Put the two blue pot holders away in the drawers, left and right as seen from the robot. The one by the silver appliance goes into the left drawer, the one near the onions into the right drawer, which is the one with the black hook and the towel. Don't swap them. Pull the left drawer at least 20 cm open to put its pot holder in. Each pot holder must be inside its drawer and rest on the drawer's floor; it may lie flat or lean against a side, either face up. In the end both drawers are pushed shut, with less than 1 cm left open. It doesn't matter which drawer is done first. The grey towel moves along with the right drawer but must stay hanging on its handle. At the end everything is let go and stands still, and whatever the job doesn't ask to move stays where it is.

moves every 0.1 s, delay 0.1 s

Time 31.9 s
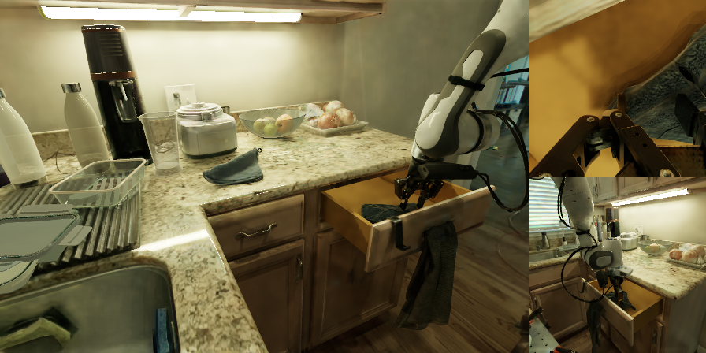C524 R612611428496600508400496497048e640454360

R493426469496488497500
R487430455495485497500
R483438445495484497500
R483456444496487497490
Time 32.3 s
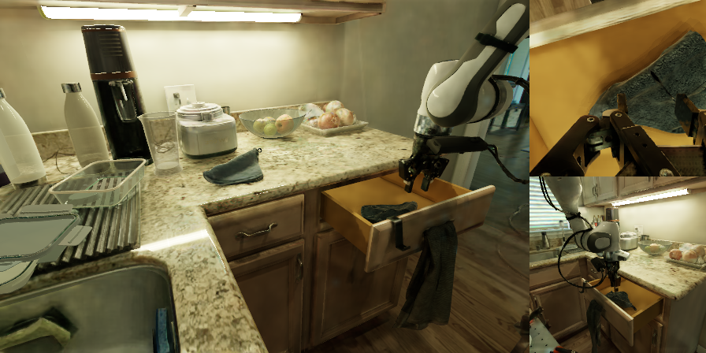C524 R609591419498600502402498480048e647445345

R483471447497490497490
R483483451497493497493
R482492453498496498490
R480497455499497498489
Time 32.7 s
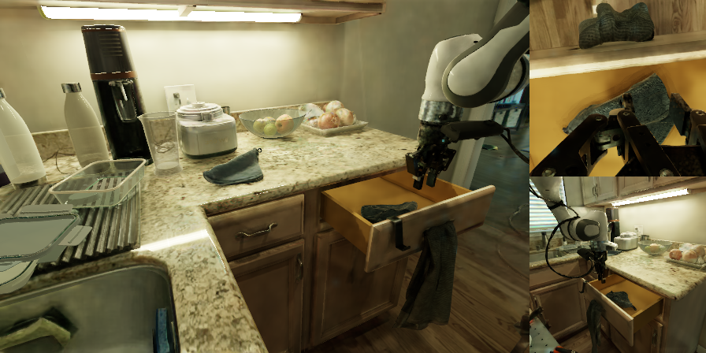C524 R604584405500600499405499470038e653440334

R479500456499498499489
R484499467
R483499467500500499489
R481499466500500499489
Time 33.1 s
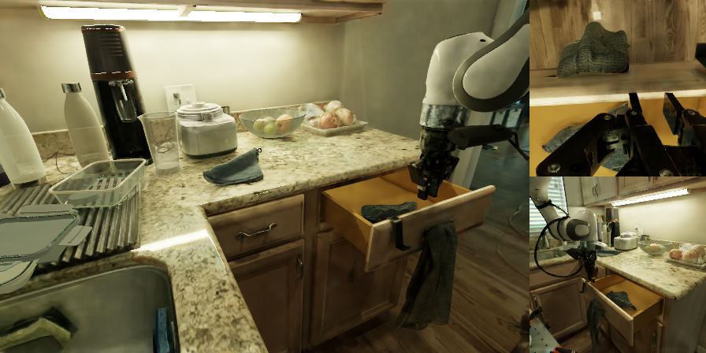C524 R599584393501600497406500465026e654439329

R478499460499500500491
R481499467
R480500466499500500489
R479501464499500500489
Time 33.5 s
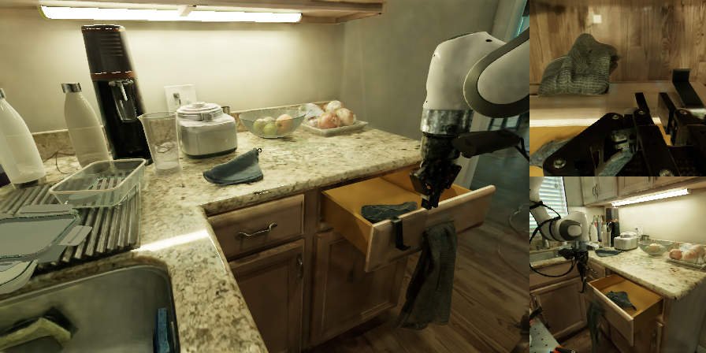C524 R594585381503600496408501461014e655439326

R476502459499500500492
R475512459499501501495
R476521462499501501495
R481521475499502502495
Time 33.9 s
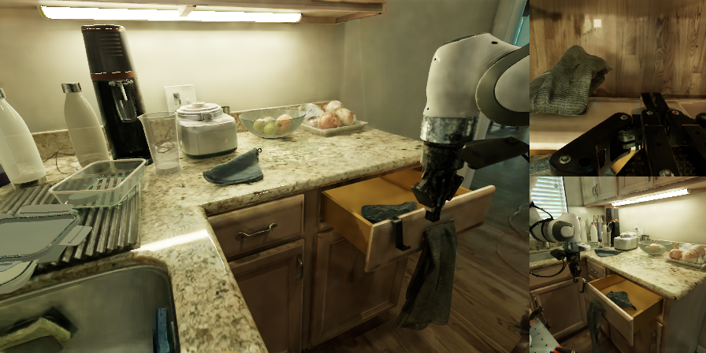C524 R590587370504600495409502458003e654439324

R485532487
R487542496500503501500
R487547499500503501500
R487553501500503501500
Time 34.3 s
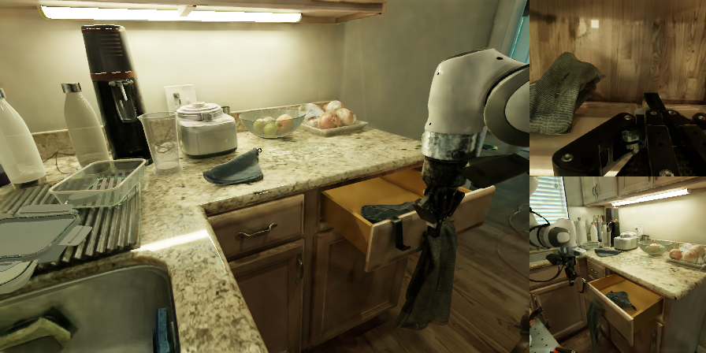C524 R588595365503600495409501457000e648441328

R486556504500503500500
R485548506500503500500
R481535516
R477522526
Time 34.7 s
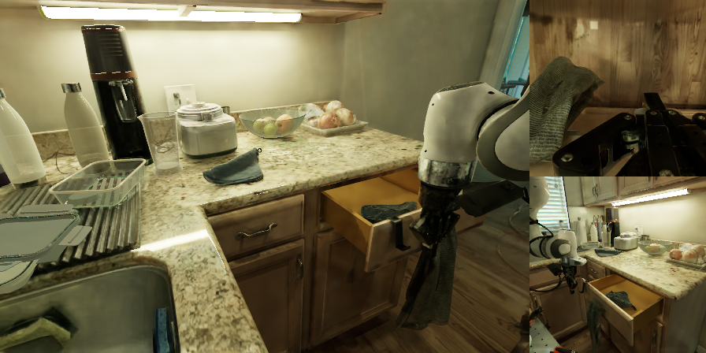C524 R588607365504600494409501458000e638445336

R473513539502503501500
R472509548504502502500
R473509552505502502500
R474509553506502502500
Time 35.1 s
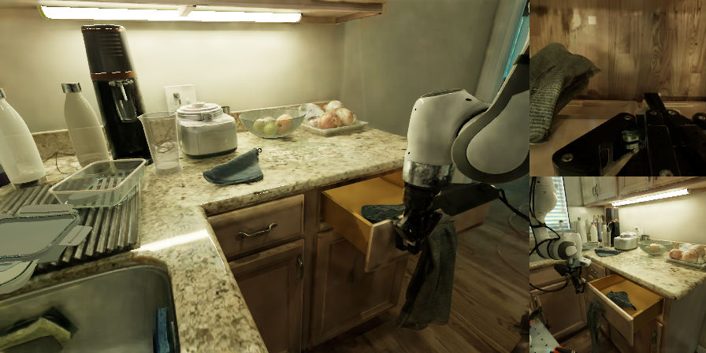C524 R583608373502600496409500458000e633448341

R474509553506502503500
R472509557507502503500
R471509559508502503500
R473509555508502503500
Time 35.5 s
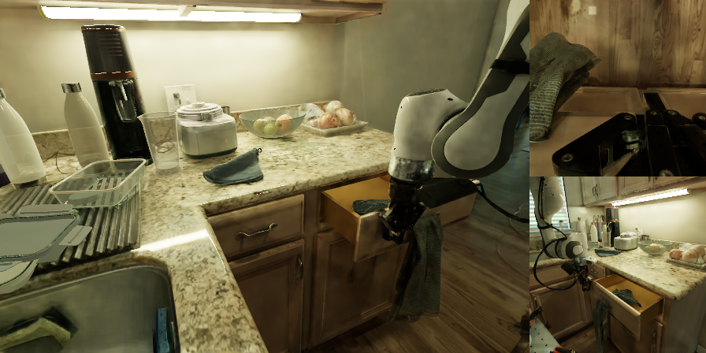C524 R578608384501600500409501458000e630450344

R472508557508502504500
R470508559509502504500
R472509554508502504500
R471508557509501504500
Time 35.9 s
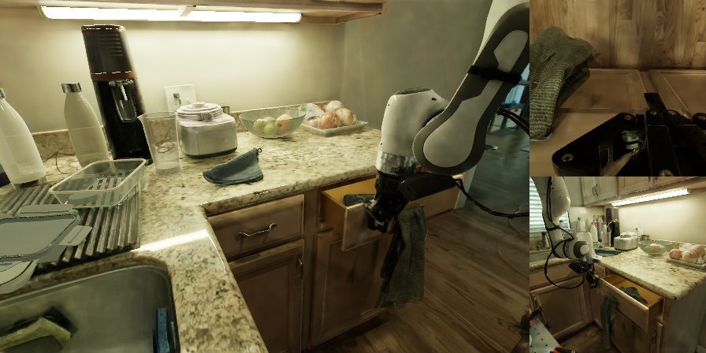C524 R573608396498600506409500459000e628453348

R471508556509501504500
R472508554508501503500
R477508544507501503500
R479508540507501503500
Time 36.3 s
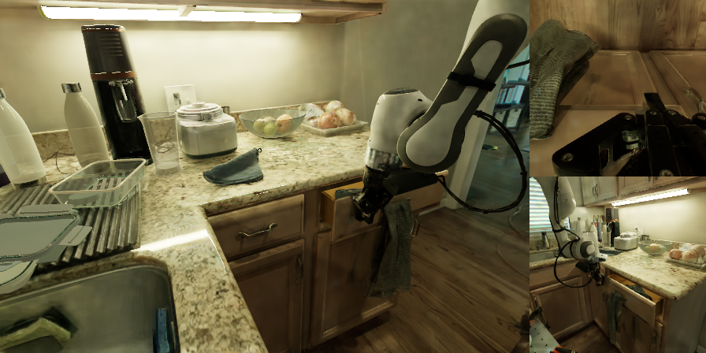C524 R568608407496599510408500460000e625456351

R480508536506500502500
R482508533506500502500
R482508531506500502500
R483508529505500502500
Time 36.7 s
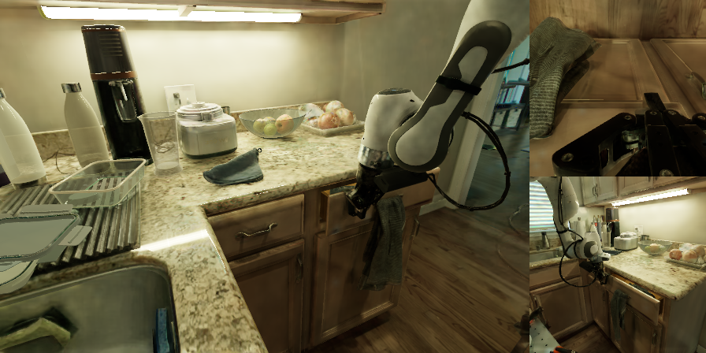C524 R566609412494599513408500460000e623458352

R484508527505500502500
R484508526505500502500
R485508526505500502500
R485508526505500502500
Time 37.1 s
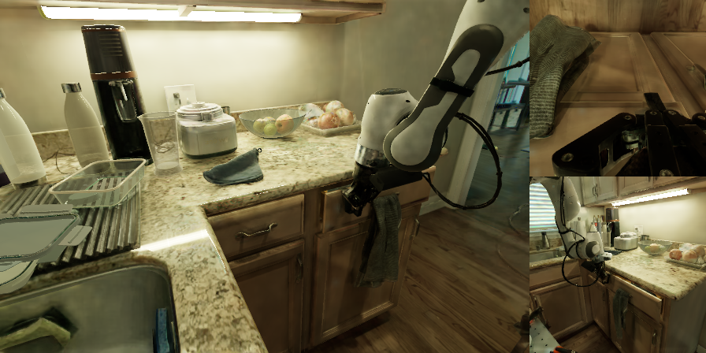C524 R565609415494599514408500460000e622459353

R486508524505500502500
R487508521504499501500
R488508518504499501500
R489507517504499501500
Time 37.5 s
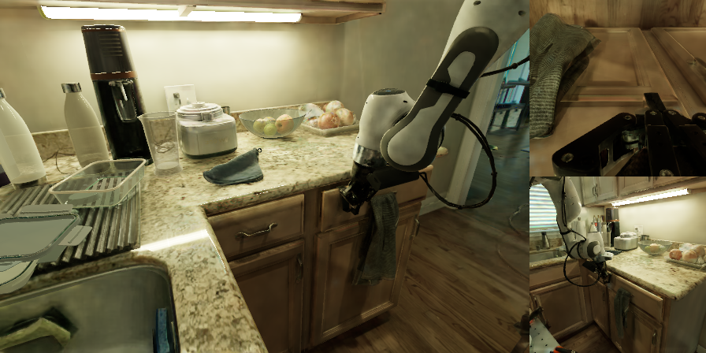C524 R564609417493599515408500460000e622460354

R489507515504500501500
R489508515503500501500
R490507514503500501500
R492507510
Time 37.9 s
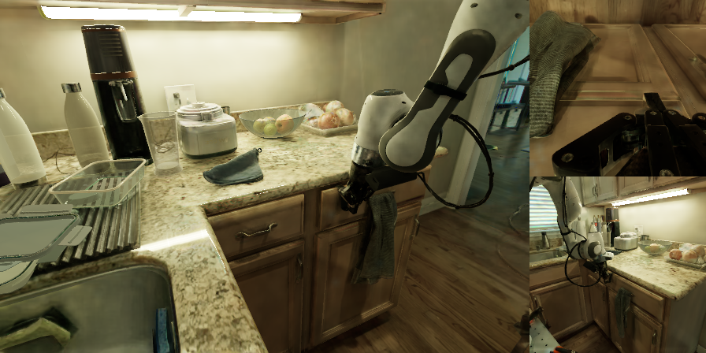C524 R562609420493598517409500460000e621461355

R495505506
R497502503
R498498503
R499496503
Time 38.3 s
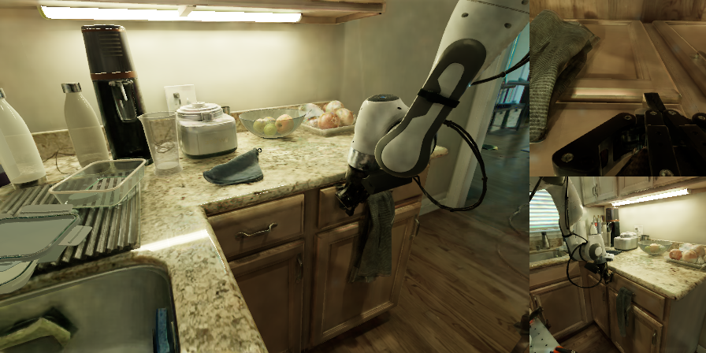C524 R561612420493598518409501459000e619463355

R499495503
R499495503
R499495503
R499495503
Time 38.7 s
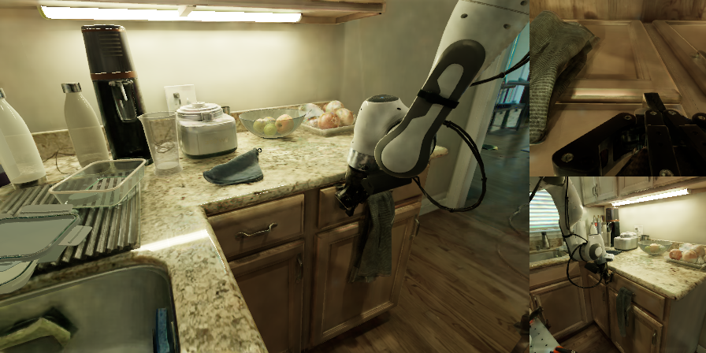C524 R561612420493598518408501460000e618464356

R499495503
R499495503
R499495503
R502490489503495500500
R504486475505490500500
R507481461506487500500
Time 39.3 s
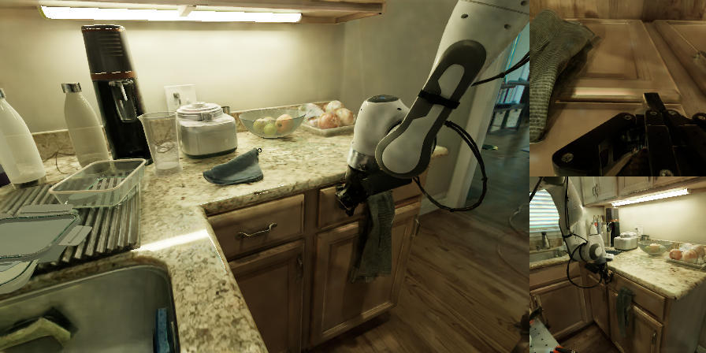C524 R561612420493598519409502458000e618463354

R499480455508483498500
R495483452508481495500
R489490453509480492514
R485497458509479491506
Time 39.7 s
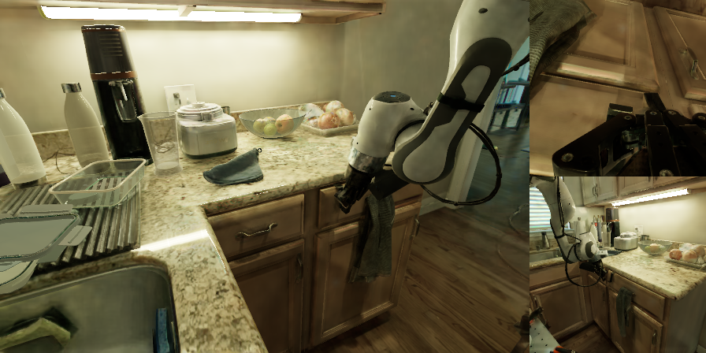C524 R554605414488594531420510440003e615461344

R483502464509479490506
R483507471510479490500
R482510477511479489506
R479512481512479489500
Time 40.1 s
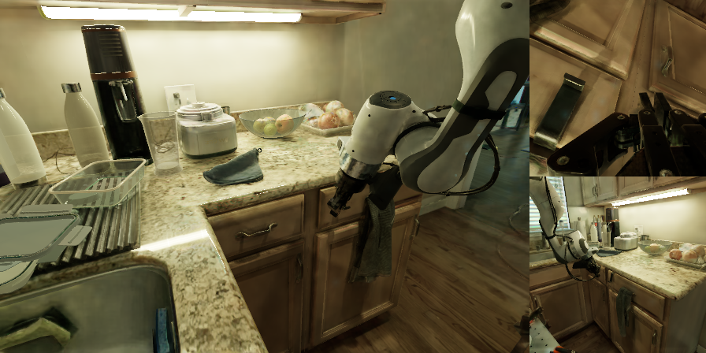C524 R544602406486591540437523425009e609462331

R477513483513479489505
R476513485513479489500
R476513486513479489505
R476513487513479489500
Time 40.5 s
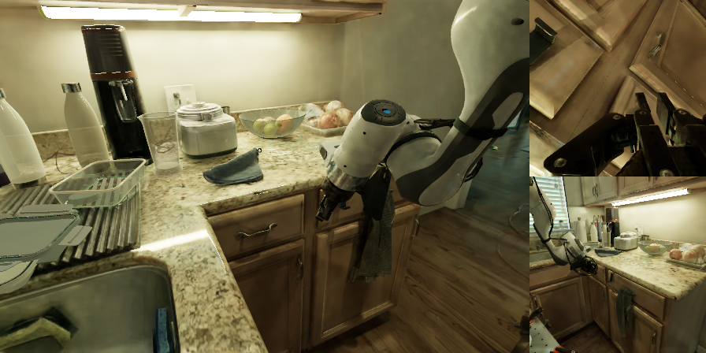C524 R532601401481585549458538418015e602467320

R476512489514478489506
R477512490514478489500
R477512491515478488507
R477512491515478488500
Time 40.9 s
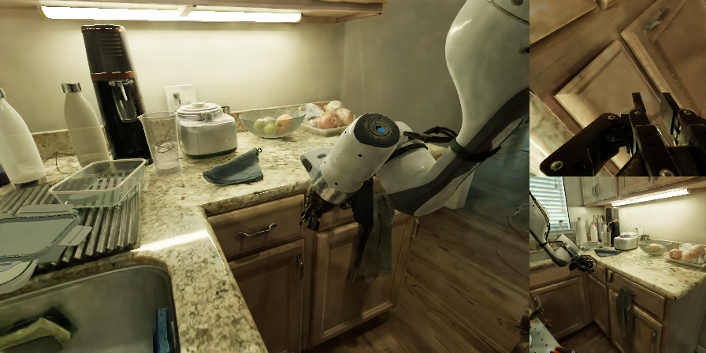C524 R520600397474579556479552417022e597475310

R477512492515477488505
R477512493515477488500
R477512495515478488505
R477511496515478488500
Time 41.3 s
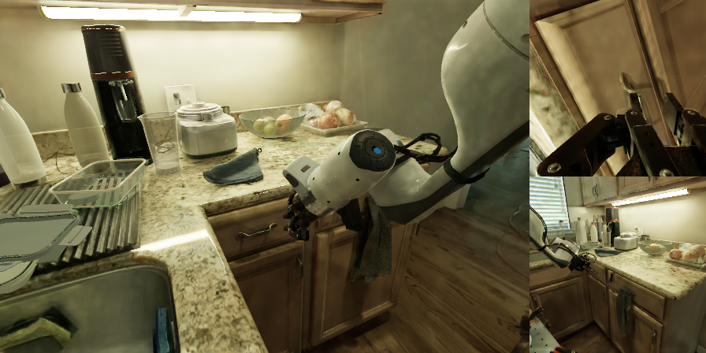C524 R510600393467573560500563422027e594483302

R477514500514480489506
R478517504514482490500
R482525514510487492500
R488531522508492493500
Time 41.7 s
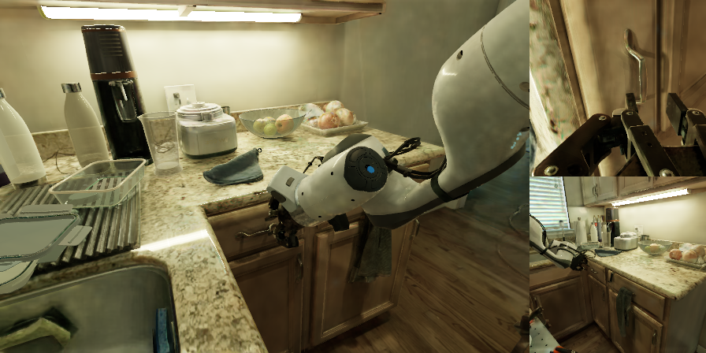C524 R497600390458567561521573435033e590494297

R494532525505495494500
R498530527502498495500
R501528525501500496500
R503525522500501497500
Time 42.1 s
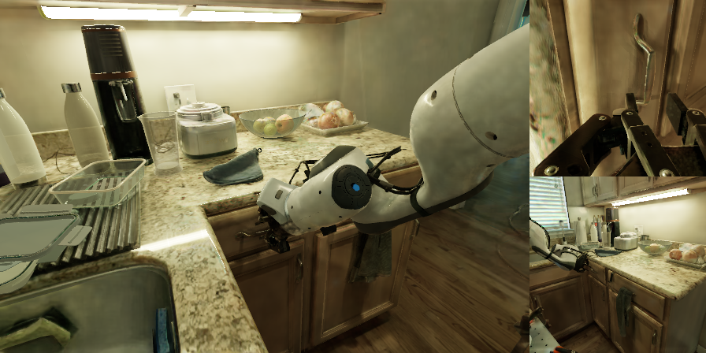C524 R493605394456565563525576440033e587502299

R504523518499501497500
R506522515499501497500
R507521514498502497500
R508520514498502497500
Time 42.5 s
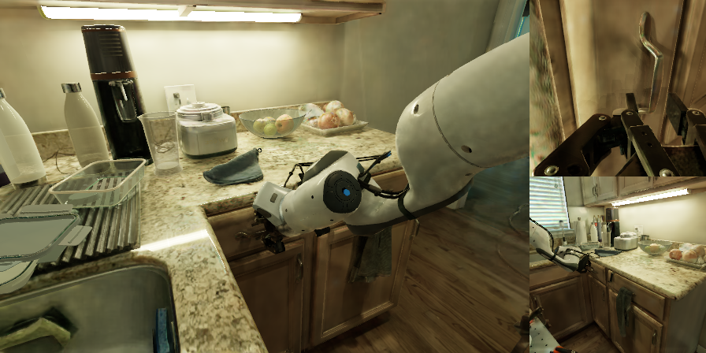C524 R490609397456564563526576441033e586506303

R509520515498502497500
R510519515499503497500
R511517513499503497500
R512515510499503497500
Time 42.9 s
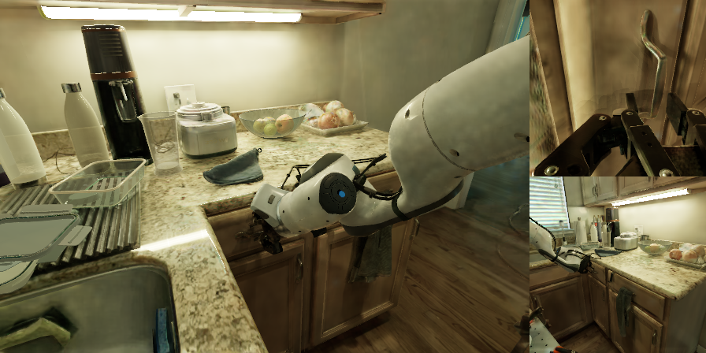C524 R489610399455564562527576441033e585507305

R513514509499503497500
R514513509498503497500
R515513509498503497500
R514511509499503497500
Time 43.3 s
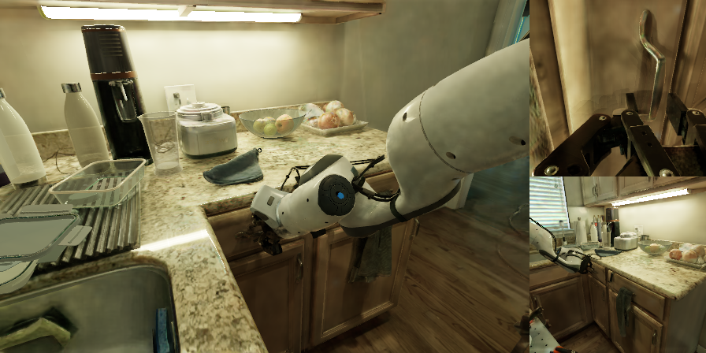C524 R489612399456565562527575440033e585508306

R511506507500503498500
R508501506500503498500
R506498505
R506497505
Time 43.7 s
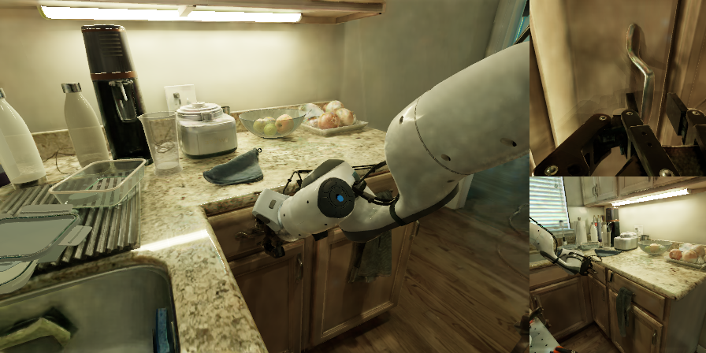C524 R491615400458566562528574439033e585508307

R504496504
R504495504
R504495504
R504495504
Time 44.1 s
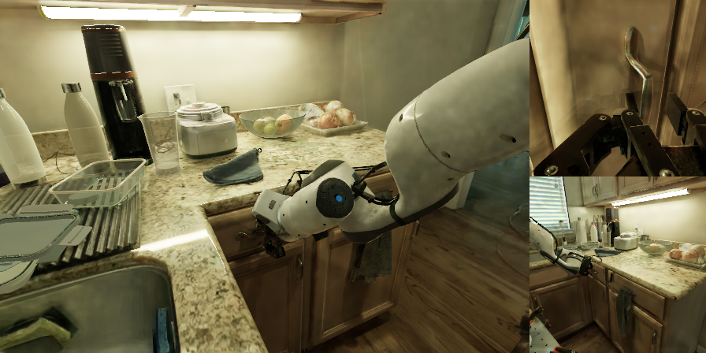C524 R491615400459567562527574439033e585508307

R503496504
R501497503
R500498503
R500498502
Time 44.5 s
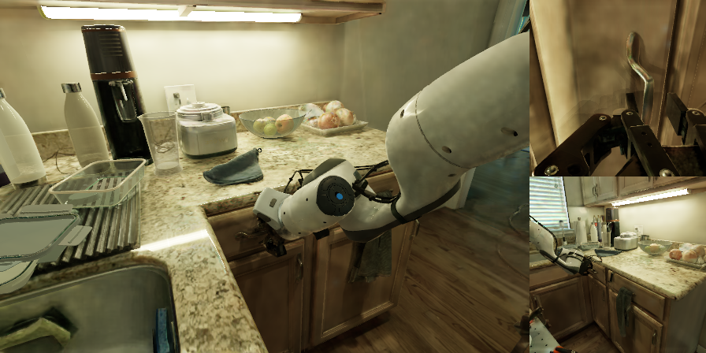C524 R492614401459567562527574438033e585507308

R500498502
R500498502
R499498502
R499498502
R499498502
R499498502
R499498502
R499498502
R499498502501500500467
R499498502501500500467
R499499501501499501470
